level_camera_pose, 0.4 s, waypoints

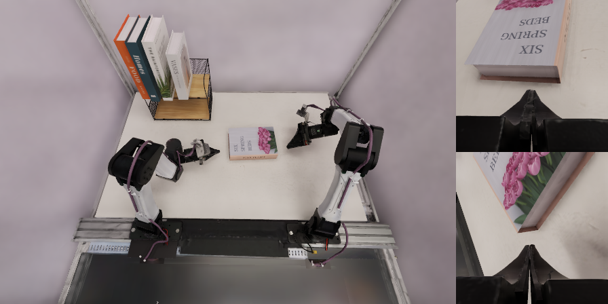R 270 775 479, -87 49 9, 46 74 49, 0. L -51 779 450, 95 11 29, 25 29 -92, 0. Camera 845, -1 87 50, 100 1 0
R568694370413549509546574549000 L487695362595511529525529408000

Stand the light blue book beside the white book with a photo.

R564701373414549509547574548000 L492700366595512530526528408000
